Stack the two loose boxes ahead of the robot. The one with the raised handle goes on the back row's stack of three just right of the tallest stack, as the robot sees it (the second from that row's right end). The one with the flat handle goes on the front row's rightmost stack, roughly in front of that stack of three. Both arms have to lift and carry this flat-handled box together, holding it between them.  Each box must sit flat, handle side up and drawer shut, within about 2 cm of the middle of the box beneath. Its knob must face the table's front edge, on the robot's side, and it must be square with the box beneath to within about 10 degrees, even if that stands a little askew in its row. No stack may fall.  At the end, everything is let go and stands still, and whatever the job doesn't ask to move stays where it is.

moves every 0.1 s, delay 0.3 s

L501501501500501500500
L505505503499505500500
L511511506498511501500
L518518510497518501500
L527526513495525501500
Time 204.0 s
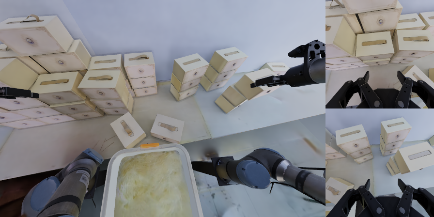C561 R622583331497588548600500506087 L355584312495587548600502506088

L535534516495533502500
L544541518494540502500
L553547518494546502500
L562552516494551502500
L569557513495556502500
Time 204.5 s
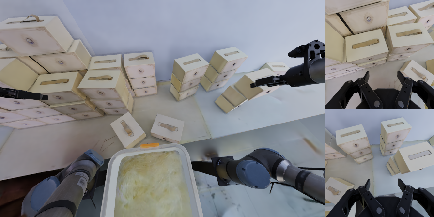C561 R622583331497588548600500506087 L362591315505589545598504482088

L576560509496560501500
L582563503497563500500
L586564497498565499500
L589564489499566497500
L590564482499565496500
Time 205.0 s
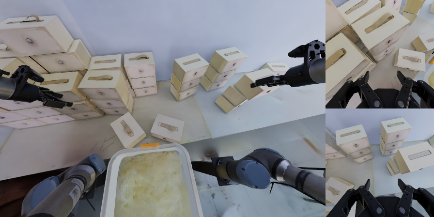C561 R622583331497588548600500506087 L381607320525592531573503432088

L589562475500564494500
L587560468500563493500
L582557463501560492500
L577553459501557491500
L570549457501552490500
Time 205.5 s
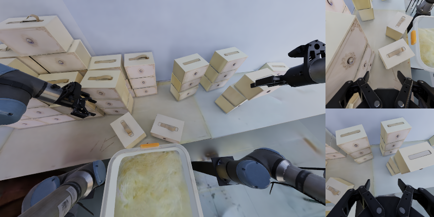C561 R622583331497588548600500506087 L408626316541591507514501401088

L562543457501547490500
L553538458501542490500
L544531462501535491500
L534525468501528493500
L525518476500520495500
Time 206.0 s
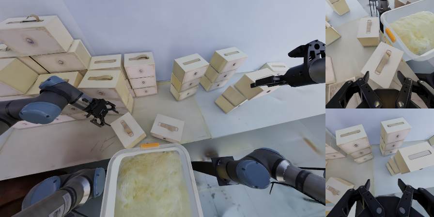C561 R622583331497588548600500506087 L430641304547587483459504409088

L516512485500513497500
L509507491500507498500
L505504496500504499500
L502502498
hold
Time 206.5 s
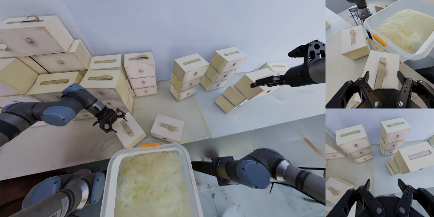C561 R622583331497588548600500506087 L438647296546584472439507421088

hold
hold
hold
L501502502500503499500
L503503505500505498500
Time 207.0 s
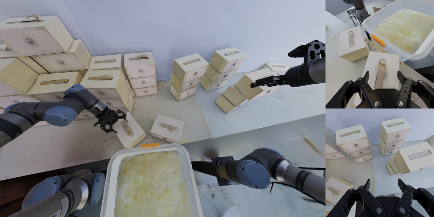C561 R622583331497588548600500506087 L439648296546584471438508422088

L504506506500509497460
L504508507500513496460
L503511506500513496460
L503512505500512496490
L502515504500509497474
L501517503500506498490
L501517503501503499500
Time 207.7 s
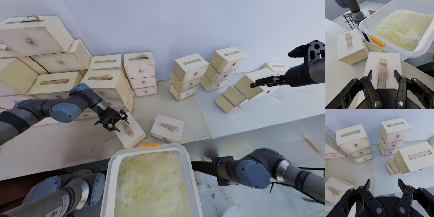C561 R622583331497588548600500506087 L440651297546582466430510430056

L500518502
L500516501
L500514501
L500510501
L500506501
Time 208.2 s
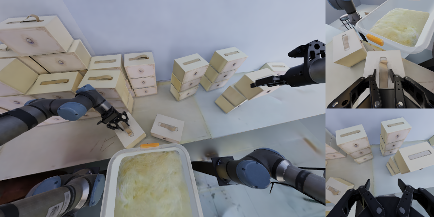C561 R622583331497588548600500506087 L440656298546581464427511433046

L500503500500500500460
L500501500500500500460
L500501500500500500460
hold
L500500500500500500470
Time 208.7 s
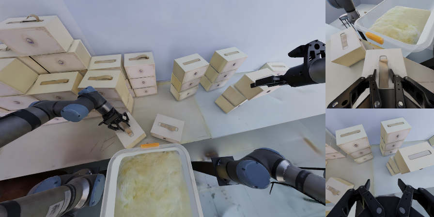C561 R622583331497588548600500506087 L440658298546581464427512433046

L500500500500500500473
L500500500500500500474
L500500500500500500474
hold
hold
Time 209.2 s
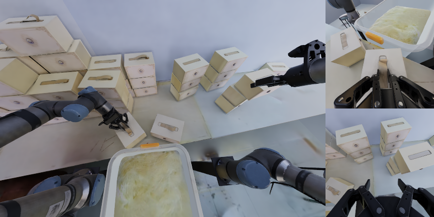C561 R622583331497588548600500506087 L440658298546581464426512433026

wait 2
L500491500
L500482500
L500473500
L500466501
L500472501
L500480501
L500488501
L500493501
L500495501
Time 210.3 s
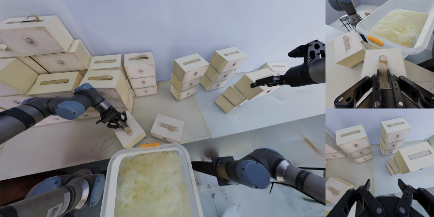C561 R622583331497588548600500506087 L440651298546581464426511433026

L500497501
L500497500
L500499500
hold
hold
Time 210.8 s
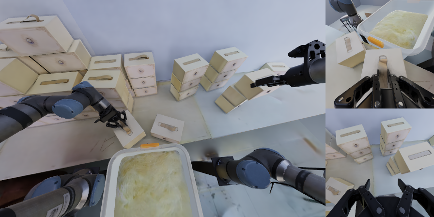C561 R622583331497588548600500506087 L440649298546581464426511433026

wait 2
L500490500
L500480500
L499460500
L499443500
L498427501500496500490
L497417502500493500490
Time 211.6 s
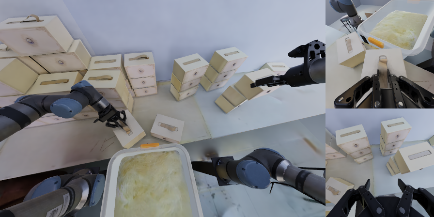C561 R622583331497588548600500506087 L440646298546581464426512433026

L496412503500485500490
L495409504500479500490
L493409505499474500490
L492410505499470500490
L490411506500469500490
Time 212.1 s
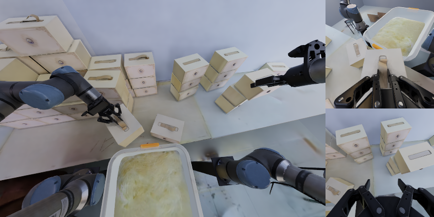C561 R622583331497588548600500506087 L440623299548582468432512428026

L488411507500468500490
L487411508500467500490
L486412509500467500490
L486412509500467499490
L486412509500467499490
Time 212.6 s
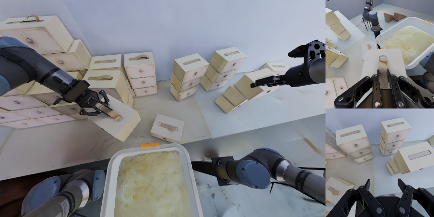C561 R622583331497588548600500506087 L437596301555582484457511410026

L486413509500470499490
L486414508500474500490
L487425507500481500490
L489436506500487500490
L492456504500492500490
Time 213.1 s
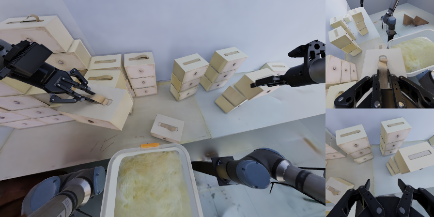C561 R622583331497588548600500506087 L433570304558581503489511401026

L495472503500495500490
L497485502
L498493502
L499497501
L499499501
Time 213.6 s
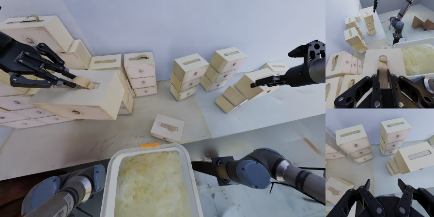C561 R622583331497588548600500506087 L430554305557582510500512401026

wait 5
L499499507
L494495525500499500490
L487490553500497500490
L479486586500495500490
L471487618500493500490
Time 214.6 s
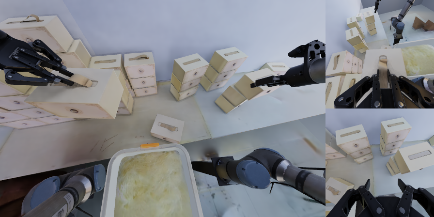C561 R622583331497588548600500506087 L429554306557582510501511401026

L476491600500494500490
L472497620500493501490
L469507636500492501490
L475508611500493501490
L472518627500492501490
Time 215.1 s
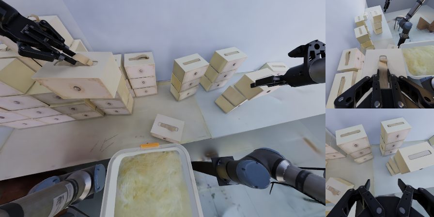C561 R622583331497588548600500506087 L422550334556582513507511401026

L472529634501491500490
L478525607501493500490
L477534611501493500490
L479538606501493500490
L481540598500494500490
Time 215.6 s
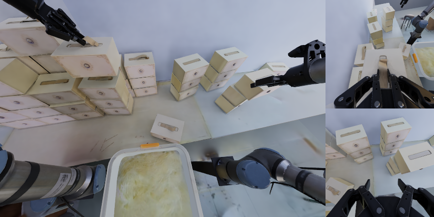C561 R622583331497588548600500506087 L415553368555582517514511402026

L485535579500495500490
L490526554500496500490
L495516532
L498508517
L500504508
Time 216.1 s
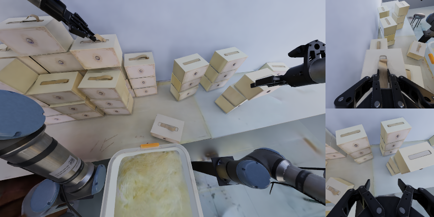C561 R622583331497588548600500506087 L408565400554582522522511403026

L500502504
L501501501
hold
hold
hold
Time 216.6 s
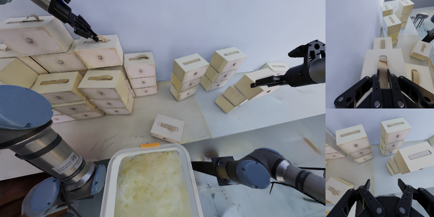C561 R622583331497588548600500506087 L407567404553582522523511403026

hold
hold
hold
hold
hold
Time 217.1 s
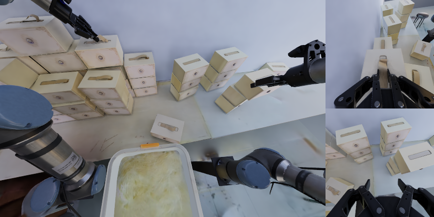C561 R622583331497588548600500506087 L407567404553582522523511403026

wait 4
L497503503
L494505506
L491508508
L488511510
L489513510
L491513509
L493512507
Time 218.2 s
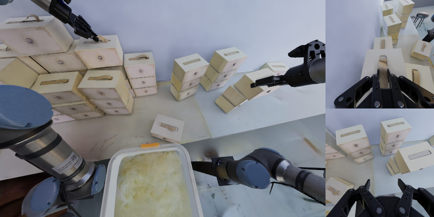C561 R622583331497588548600500506087 L406568405553582522523512403026

L495513505
L497510503500499500519
L498508502500499500519
L499504501500499500519
L499501501500499500519
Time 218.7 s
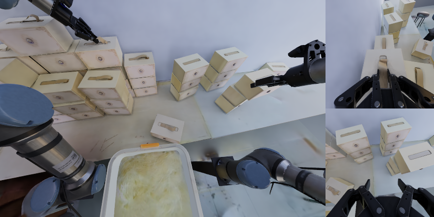C561 R622583331497588548600500506087 L404571407553582522523512403026

L499501501500500500513
hold
hold
hold
hold
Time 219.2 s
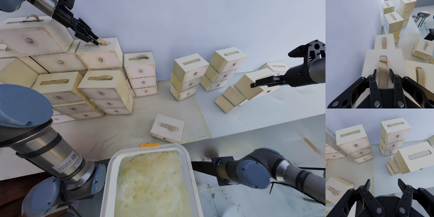C561 R622583331497588548600500506087 L404572407553582523523512403045

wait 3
L501492496500500500505
L502483492500500500505
L509469483500500500505
L515458474500500500505
L526451463
L537447455
L542448452
L544449450500501501500
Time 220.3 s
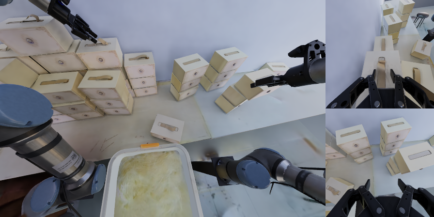C561 R622583331497588548600500506087 L406565403553582522523511403050

L540456456
L534463462
L524474473
L516483482
L509490490
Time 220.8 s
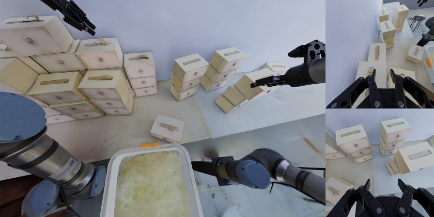C561 R622583331497588548600500506087 L418551390553582522523511403050

L505494494
L503496496
L502497497
L502497498
L501498499
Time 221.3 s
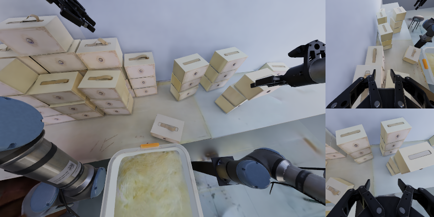C561 R622583331497588548600500506087 L421548386553582522522511403050

hold
hold
hold
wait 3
L501504501500501500500
L507511501499502501500
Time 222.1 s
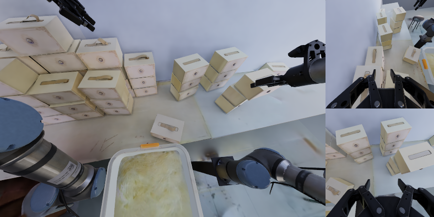C561 R622583331497588548600500506087 L422547385553582522522512403050

L516522501499504502500
L527536501499506503500
L539550499499507504500
L550564494499509505500
L560577487499511506500
L569591479499512506500
L576603468499514507500
L560582472499511506500
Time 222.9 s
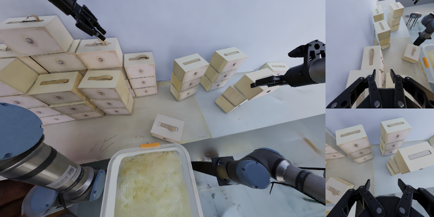C561 R622583331497588548600500506087 L432561385551584517515511402050

L562589462499512506500
L564596451500512507500
L550577458500510505500
L554587445500511506500
L554595432500512507500
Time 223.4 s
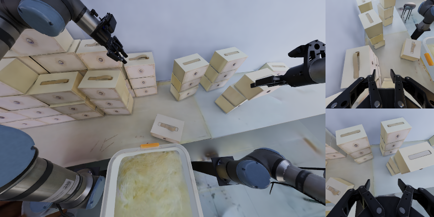C561 R622583331497588548600500506087 L452588377547588510501510401050

L543577443500510505500
L544585430501511506500
L541589420501511506500
L531571434501509505500
L529576424501510505500
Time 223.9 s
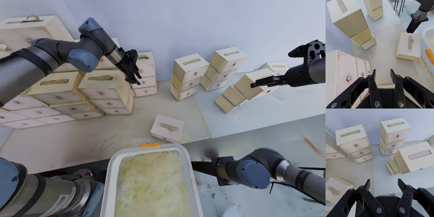C561 R622583331497588548600500506087 L468614360542591505489510401050

L525577418501510505500
L522579411502511506500
L518576410502510506500
L512567416502509505500
L507555428501508504500
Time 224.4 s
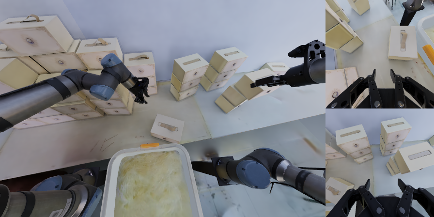C561 R622583331497588548600500506087 L477638337537593501478510403050

L503540446501506503500
L501525465501504502500
L501514479
L500507489
L500503494
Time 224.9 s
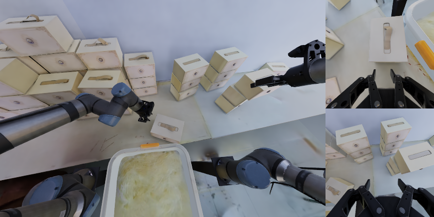C561 R622583331497588548600500506087 L480655315533594500469510405050

L500501497
hold
hold
hold
hold
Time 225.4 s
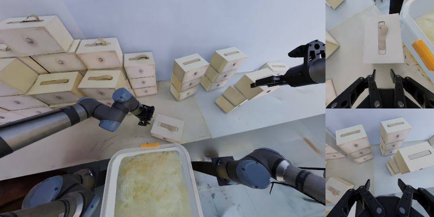C561 R622583331497588548600500506087 L481657313532595500468511406050

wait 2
R488509503498496500500
R457533507494485502500
R412569508488469504500
R418565506489471504500
R382594494484457506500
R408574491488466505500
R379600470483453507500
R407578471487464506500
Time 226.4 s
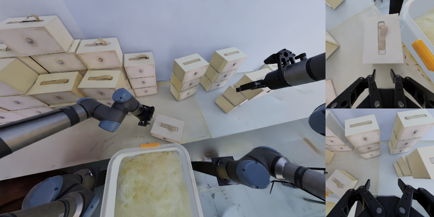C561 R604597333485591539596504528087 L481657313532595500468511406050

R386599445483452508500
R415576452487463507500
R405591426483455509500
R431568439487466507500
R429575420484460509500
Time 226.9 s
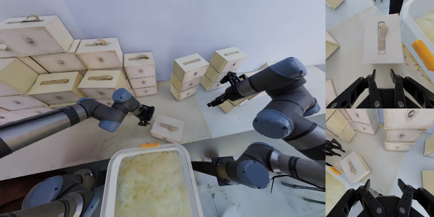C561 R571624324467593513575517564087 L481657313532595500468511406050

R438570413484461510500
R450560420486466509500
R467542440490475507500
R481526461494485505500
R491514479497492503500
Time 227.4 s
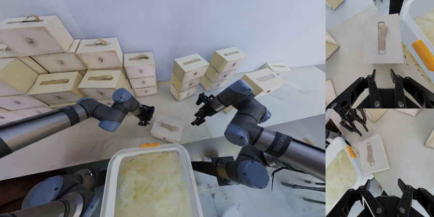C561 R549646302459590483541535584087 L481657313532595500468511406050

R496507489498496501500
R498503495
R499502497
hold
hold
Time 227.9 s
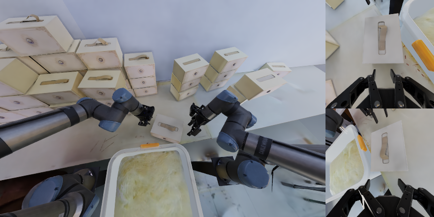C561 R545652293458587473529540587087 L481657313532595500468511406050

hold
hold
hold
R500505501500500500460 L500504500500500500460
R500510502500500500460 L501508501500500500460
R499514502500500500460 L501512501500499500460
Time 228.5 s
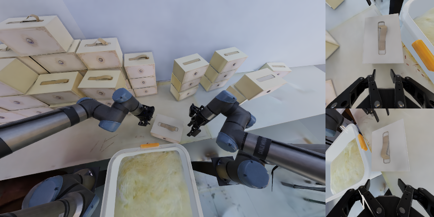C561 R544653292459587473528541587087 L481657313532595500468511406050

R499516502 L501513501
R499517502501500501460 L502513501500499500466
R499516501501500501460 L502513500499499500482
R499516501501500501460 L502513500500499500490
R499515501500500500460 L502512500500500500490
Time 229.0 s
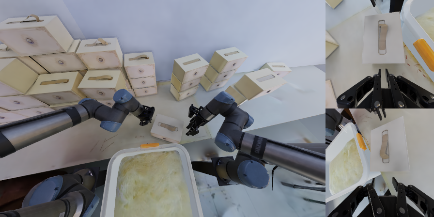C561 R544656292459587472528541587047 L481660313532595500469511406009

R499515501500500500465 L502512500
R499515501500500500480 L501512500
R499516501500500500492 L501513500
R499516501500500500493 L501513500
R499515501 L501512500
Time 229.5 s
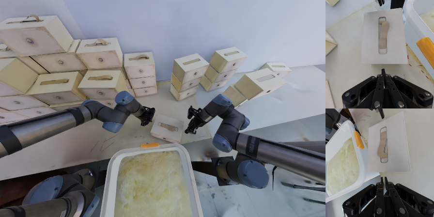C561 R544661292459587473528541587007 L481663314533595500469511405000

R500514501 L501512499
R500513501 L501512499
R500512501 L501512499
R500511501 L501512499
R499509501 L502510499
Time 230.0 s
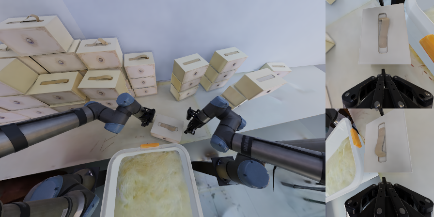C561 R544666293459587472528541587000 L481667314533595500469511405000

R498508501 L503509498
R497507502 L503508498
R496506502 L504507498
R496505501 L503506498
R494501502 L506501497
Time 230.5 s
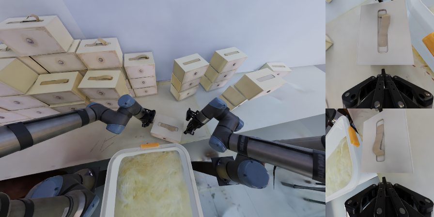C561 R544669293459587472528541587000 L482670314533595500469511406000

R492497503 L508497497
R491494503 L509495496
R490493504 L509493497
R493494503 L507495497
R495496502 L505496498
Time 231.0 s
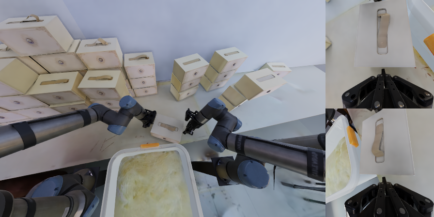C561 R542669293459587472528541587000 L483671313533595500469511406000

R497497502 L503497499
R497498502 L503497499
R497498502 L502498499
R498498502 L502498499
R498498502 L502498499
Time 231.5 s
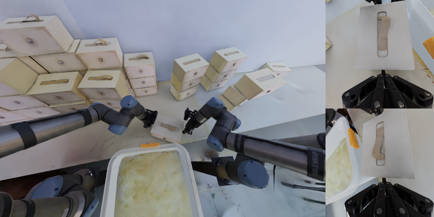C561 R541668294459587472528541587000 L485670313532595500469510405000

R498498501 L502498499
R497488502 L502488499
R496478502 L502478499
R491459503 L497459500
R486443504 L492443501
R472431506 L478431504
R460423508 L467424506
R465438507 L471440505
R457439509 L463440505
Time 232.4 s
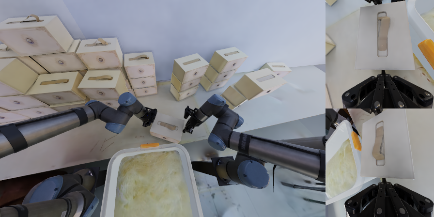C561 R539659294460587472529541586000 L483660313532595500469510405000

R451438510501499502500 L456440505500499499500
R443434514502498504500 L447436505500497499500
R453448512502498503500 L457448503
R450446514502497504500 L453446502500496499500
R448444516502496505500 L451444501500494499500
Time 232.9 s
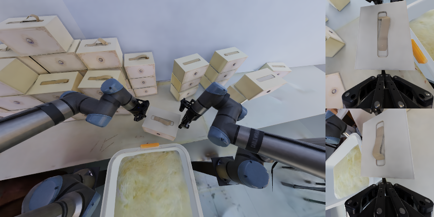C561 R527640296459587472528541587000 L470642315531595500470510405000

R442438519502495507500 L444438501500493499500
R438433520502494508500 L439433500500491499500
R450446516502495507500 L453447499500493499500
R449445516502495507500 L452445499500493499500
R447443517502495508500 L450443499500492499500
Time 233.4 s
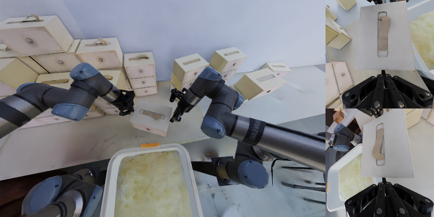C561 R511624301457586472523541588000 L454625317531595502476510404000

R442437519501494508500 L444437499500491499500
R453449516501495507500 L456449499500493499500
R450447517501494507500 L453447498500492499500
R447444517501494508500 L451444498500492499500
R441438519501493508500 L445438499500491499500
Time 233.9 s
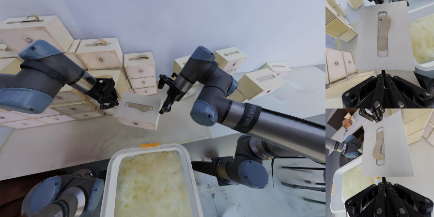C561 R495607307452583471515541590000 L437608317531595505484510402000

R452450515501495507500 L457450499501493499500
R449447516501495507500 L454447499501493499500
R447445516501494507500 L452444499501492499500
R441439518501494508500 L446438499500492499500
R439437518500494507500 L444436500500492499500
